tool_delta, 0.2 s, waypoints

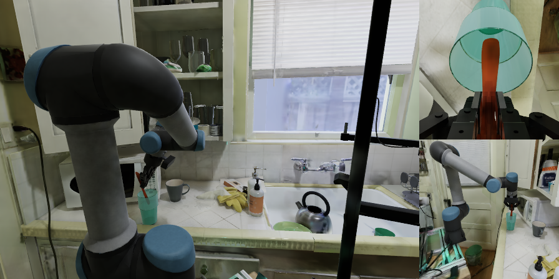R -294 385 866, -41 91 8, -18 1 -98, 12. Camera 573, 0 22 98, 100 2 0

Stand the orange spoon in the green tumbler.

R515501523499496501488
